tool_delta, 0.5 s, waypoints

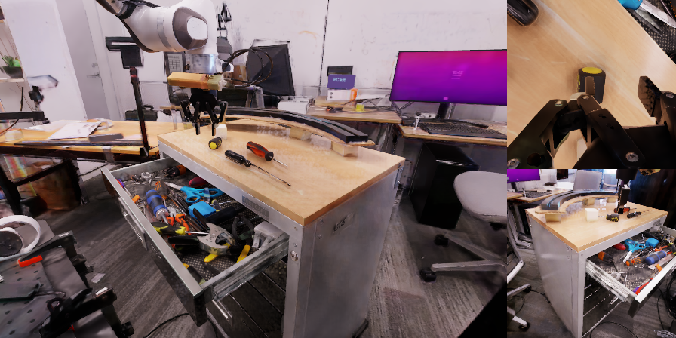R -147 206 752, -2 100 -1, -99 -1 13, 43. Camera 263, 0 40 91, 100 0 0

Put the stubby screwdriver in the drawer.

R483478506501499507508
